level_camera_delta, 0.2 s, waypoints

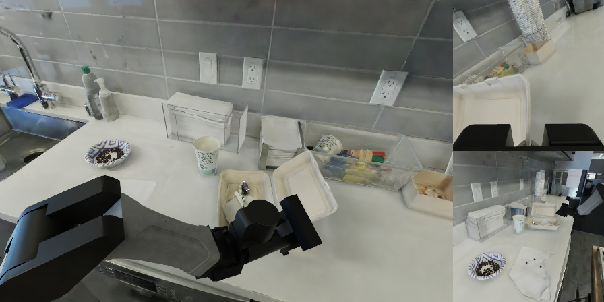R 190 487 335, 88 17 45, 36 38 -85, 6. Camera 564, 1 62 79, 100 -2 0

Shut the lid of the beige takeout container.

R496485496500504476498
